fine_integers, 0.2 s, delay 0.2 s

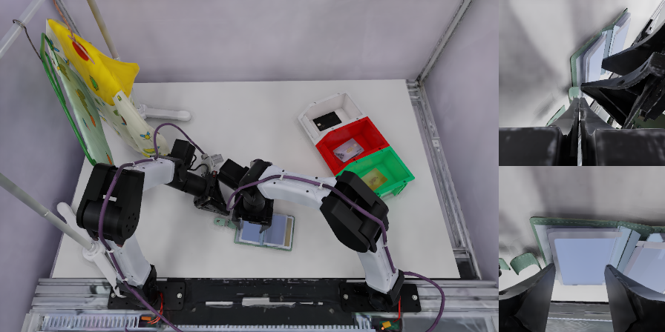R 189 31 19, 2 7 -100, -13 -99 -7, 54. L 230 103 39, -12 -80 -58, -9 -57 81, 0. Camera -134 2 972, 48 3 -88, 1 -100 -3
18861,3143,1891,-30667,2040,-185,5442,23021,10268,3931,21847,-1672,-874,0

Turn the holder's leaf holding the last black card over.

18530,2569,2477,-28737,1747,-178,5004,22908,9252,3387,21867,-1631,-890,0
